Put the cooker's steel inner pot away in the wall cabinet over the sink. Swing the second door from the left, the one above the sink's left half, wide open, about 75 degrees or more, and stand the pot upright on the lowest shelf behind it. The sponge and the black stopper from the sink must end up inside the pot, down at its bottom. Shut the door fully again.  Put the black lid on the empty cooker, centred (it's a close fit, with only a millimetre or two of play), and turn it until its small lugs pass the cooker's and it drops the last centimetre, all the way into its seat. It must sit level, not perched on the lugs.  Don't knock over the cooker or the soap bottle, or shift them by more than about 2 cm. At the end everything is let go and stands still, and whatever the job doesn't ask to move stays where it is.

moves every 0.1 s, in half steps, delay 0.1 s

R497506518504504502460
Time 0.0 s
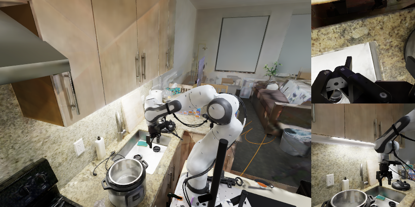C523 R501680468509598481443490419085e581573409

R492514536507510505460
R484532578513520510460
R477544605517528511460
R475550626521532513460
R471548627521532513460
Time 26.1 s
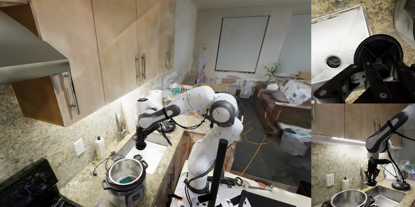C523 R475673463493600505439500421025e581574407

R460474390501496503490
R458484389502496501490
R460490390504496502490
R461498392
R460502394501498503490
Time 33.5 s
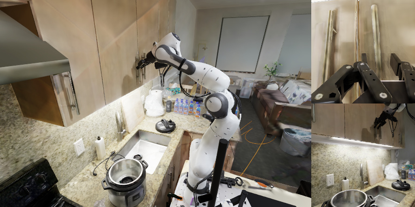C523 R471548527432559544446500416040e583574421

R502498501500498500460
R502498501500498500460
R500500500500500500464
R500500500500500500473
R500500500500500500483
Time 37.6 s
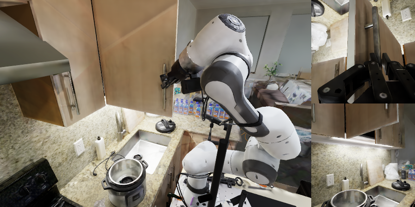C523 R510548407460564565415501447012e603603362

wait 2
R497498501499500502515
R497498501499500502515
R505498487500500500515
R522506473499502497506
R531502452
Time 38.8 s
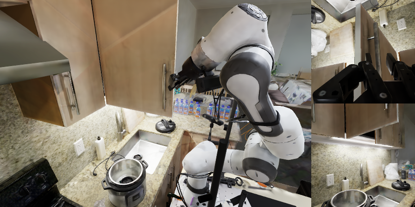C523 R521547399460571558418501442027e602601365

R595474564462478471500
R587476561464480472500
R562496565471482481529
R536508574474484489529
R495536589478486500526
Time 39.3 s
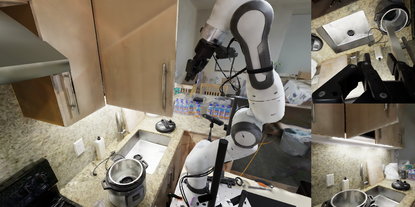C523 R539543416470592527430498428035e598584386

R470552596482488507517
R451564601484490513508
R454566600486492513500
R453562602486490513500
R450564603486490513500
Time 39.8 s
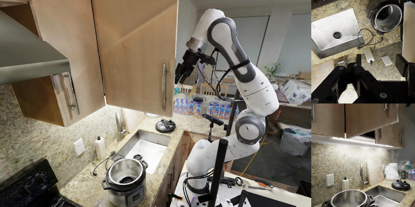C523 R529556443461592509439481423057e606586393

R451564601484490513500
R451560601484490513500
R448560598486490512500
R446562592488488512500
R444566576492484514500
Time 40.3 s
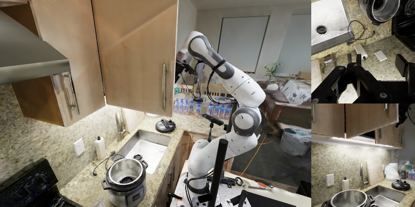C523 R513574472450586491450464421057e607584403

R444566565496482516500
R440570549500480515500
R436574538505476515500
R430578523508474516500
R427580513512472518500
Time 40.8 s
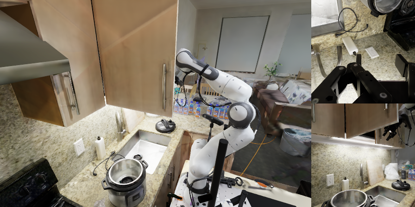C523 R498590484443580482470459414057e606583411

R427584493518468519500
R426586484520466519500
R420590468524464521500
R419592461528462521500
R416592456530462521500
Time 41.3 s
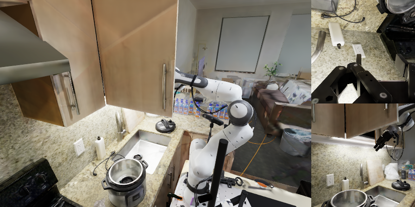C523 R477612481436574478505475403057e608584419

R418590457530462521500
R420590453527462522500
R422590448528462521500
R428586439526464520500
R435582433526466520500
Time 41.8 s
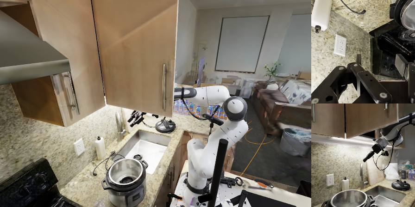C523 R455636468432568475540506409057e605585431

R444580422525466519500
R450580414523468518500
R456576403523468518500
R458574400523470518500
R464570400521470517500
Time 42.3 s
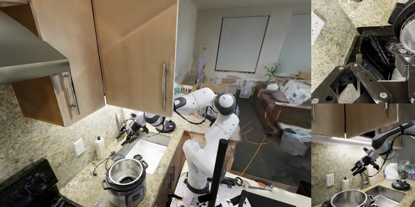C523 R440658443429563468564537432057e594585447

R464568405520472515500
R475548431513480510500
R482532455510488508500
R495512485505494504500
R502506494
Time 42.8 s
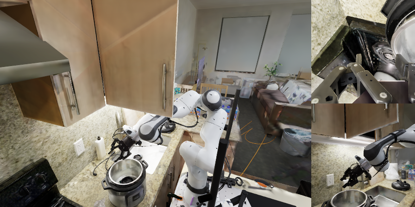C523 R434669428429561465569550448057e582586457

R503500497
R504498495
R502498494
R503500499
hold
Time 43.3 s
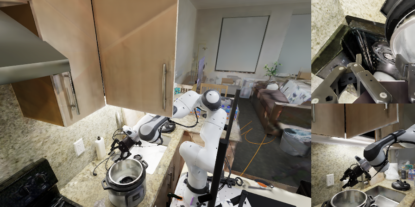C523 R434669427429561465569550448057e581587459

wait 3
R500516500
R500532500
R498550499
R497556497
R498556499
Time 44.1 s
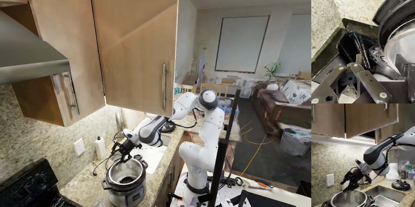C523 R435677427430562464570550449057e578589462

R497552501
R497536503
R494522504
R494512504
R493514506
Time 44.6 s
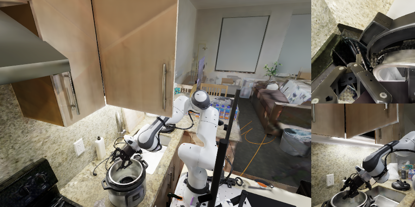C523 R434687427430561464570550448057e571593469

R495510502
R496502500
R497498501500500500460
R499498502500500500460
R499498502500500500460
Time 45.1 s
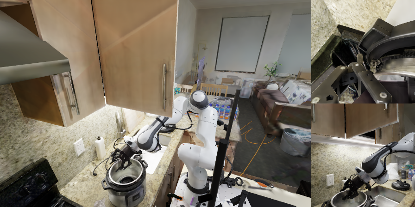C523 R434688428430561464570550449043e569594470

R499498502500500500460
R500500500500500500466
R503502499500500500470
R503502499500500500470
R503502497500500500470
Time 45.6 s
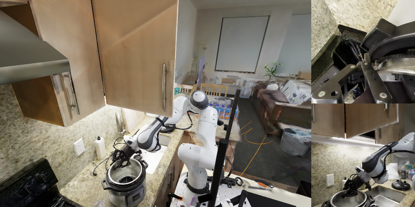C523 R433688428429561464569550448030e570594470

R503502497
R503502497
R503504499
R503504499
R503504499
R501504498
R502504496
R502498496
R502492496
R503484499499500497490
R501482503
R498482504498500495472
R496480505493500495473
R493478506492500492474
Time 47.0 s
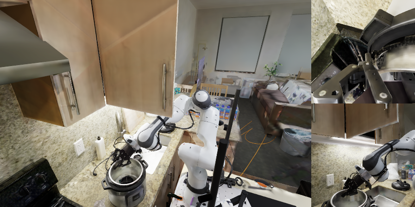C523 R435685427431562462571547448026e572592467

R492478508492500492475
R491478507492500492477
R491474507492500494478
R490474509489502495479
R487474510489502495480
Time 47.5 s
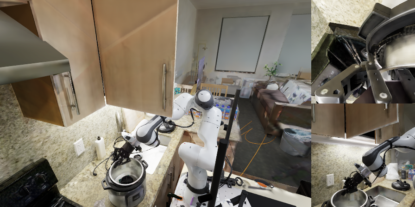C523 R436683426438565456576535445019e575590464

R486474507489500495482
R484472506489500495483
R484474506489500495483
R484474506489502495484
R484472506485502494490
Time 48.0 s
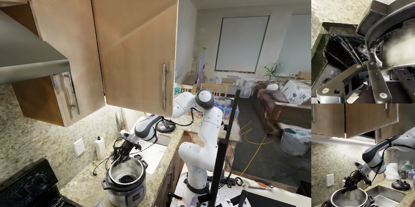C523 R436681426443564449578525443015e576590464

R485472505483500495490
R485470505479500493490
R485470505474502494490
R484468502474500494490
R482468501474500494490
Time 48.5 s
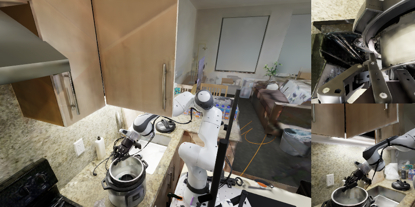C523 R437678426449560438580508441013e576592466

R482464501475502483490
R485460500477502473490
R487456501479500467490
R488460502480500465490
R496454509483508473490
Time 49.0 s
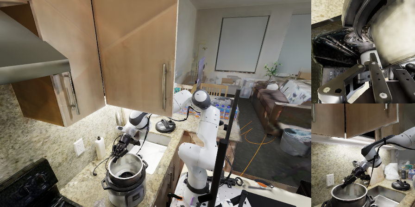C523 R437672425462556427579478442011e573591466

R504444517488516482490
R515428521495528491490
R521422522500532496490
R520420524501536498490
R520420519498534499490
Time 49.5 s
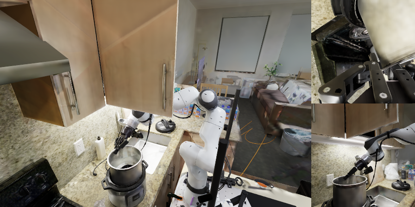C523 R439659430454557432562466429011e581587458

R513430540500536500490
R509440556500538500490
R500452576500540500490
R497458585499540502490
R497460590499538502490
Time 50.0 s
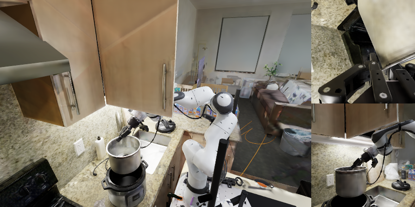C523 R442645444434558451535466413011e596586447

R500460589499538502490
R508454584500536500490
R516450581500536500490
R528444573498532499490
R535438571499532502490
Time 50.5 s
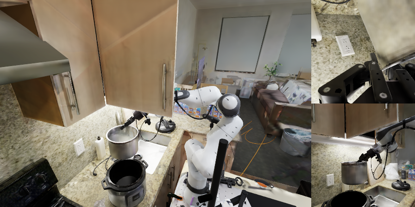C523 R445636469421558478501466406011e603585436

R550432562499528502490
R559428560499526502490
R569424553498524499490
R572420550500524500490
R568414544500520500490
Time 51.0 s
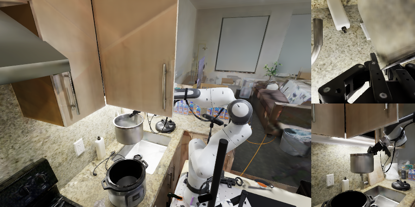C523 R459622483418558495481466408011e610586422

R565412542499518502490
R552404537497514501490
R542396533499512502490
R531388524500508500490
R527382524500508500490
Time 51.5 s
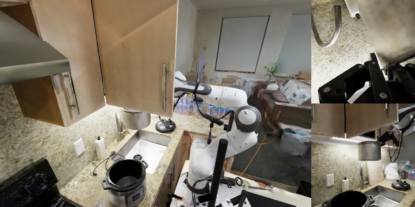C523 R474601493418557507469466411011e613588412

R515374517
R508368512497500501490
R502366510
R502364510
R501362507499498502490
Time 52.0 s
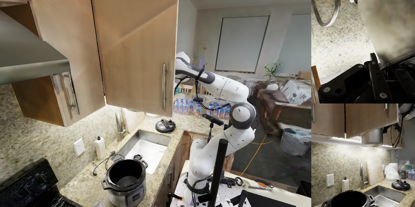C523 R477571497419558508467466412011e606583413

R501362507
R503366508497496501490
R503370508
R500400504
R501428503
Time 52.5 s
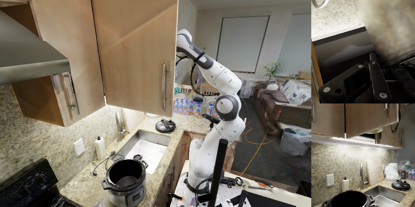C523 R478538499419558506469466411011e592577421

R502468501
R503482499
R500488496
R500488496
R500486496
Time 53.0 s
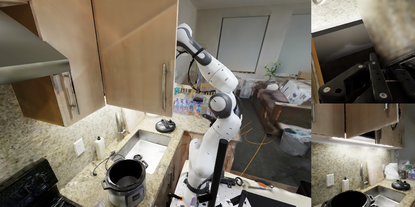C523 R478536499419558506469466411011e587575423

R502486496
R502490496
R499496497
hold
hold
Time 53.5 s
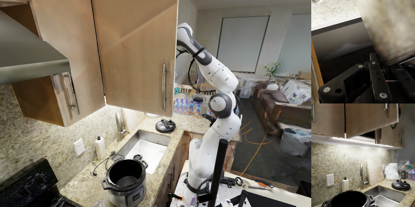C523 R478534499418557506469465411011e587575423

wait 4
R490500509500506500490
R478500517500512500490
R448504535503528499490
R429506546503540499490
R416506549505544498490
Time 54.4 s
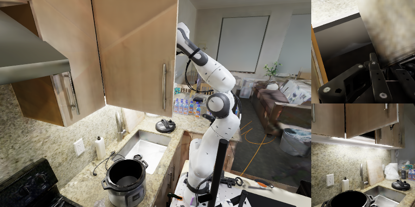C523 R471534504420557517457465417011e583574422

R420506546503542499490
R426506543501542498490
R427504539501540498490
R431506536501536498490
R436504538503532499490
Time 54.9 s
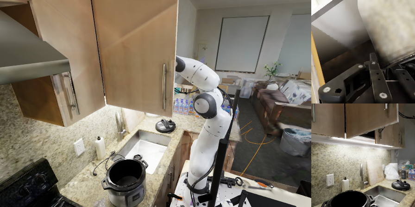C523 R450536514432558545430466438011e567572421

R449506533503524499490
R455504529503518499490
R471504523503510499490
R483506521503508499490
R494508510
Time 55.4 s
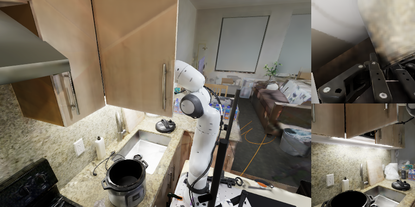C523 R438539521441558556420466450011e553573425

R500508504
R504512502
R506512502
R503506503
hold
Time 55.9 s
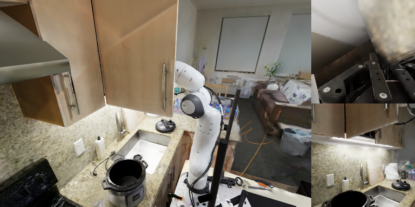C523 R437541522441558557420466451011e554573424

R503498503
R503498503
R503498503
hold
hold
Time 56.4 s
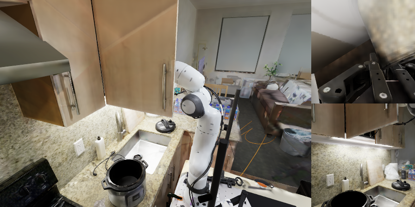C523 R437541522441557557419467451011e554573424

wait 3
R500500500500500500527
R500500500500500500527
R500500500500500500527
R500504500498500499524
R509494495502502501515
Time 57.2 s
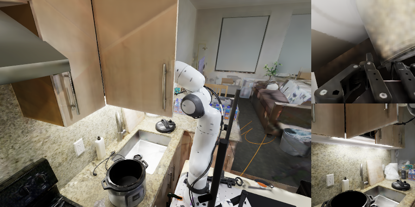C523 R437540522441557558420466451028e555573424

R518476488507502505506
R533458477511504509500
R539452473512506512500
R565466458506496507500
R589486444499484497500
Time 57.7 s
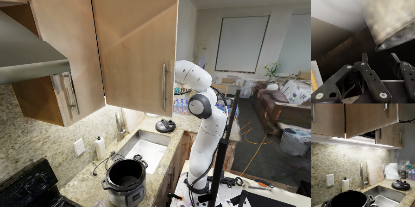C523 R444531517439548563421465450038e563572420

R615496433492476492500
R617498428490472492500
R608506428490472492500
R609506431490474492500
R609510427493478491489
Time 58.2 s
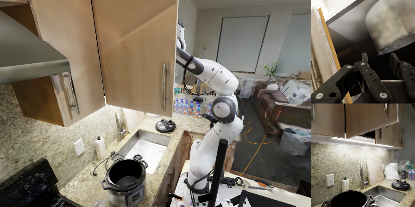C523 R473529500430555546431466436038e587575413

R608514424495480491489
R602524422496484494492
R601530421498486495500
R601538421502490496500
R599542420502494496500
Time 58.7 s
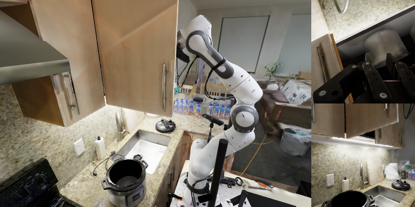C523 R501532479428560534439468427027e608585407

R597546419502496496500
R597546419502496496500
R591542417504498495500
R587540413505500493500
R571528404508506490500
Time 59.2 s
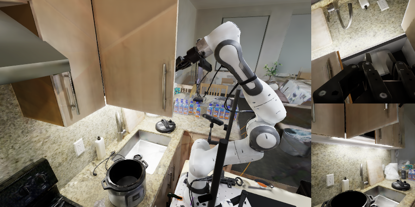C523 R529543455429562533441473424027e624602393

R558520399509512489500
R542510390511520485500
R536502383514526482500
R522494381515528480500
R513492382512528481500
